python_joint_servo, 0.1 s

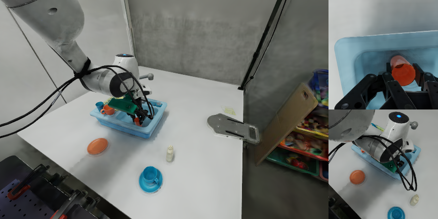R joints -9 41 3 -114 -7 154 2, 591 -47 85, 0 -1 -100, 1 100 -1, 42. Camera 212 -390 564, 70 34 -63, 43 -90 0
arm.servo_j([-0.150, 0.720, 0.059, -1.994, -0.125, 2.694, 0.036])
arm.gripper.move(0.042)

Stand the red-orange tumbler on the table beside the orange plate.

arm.servo_j([-0.167, 0.591, 0.076, -2.052, -0.109, 2.622, 0.022])
arm.gripper.move(0.001)
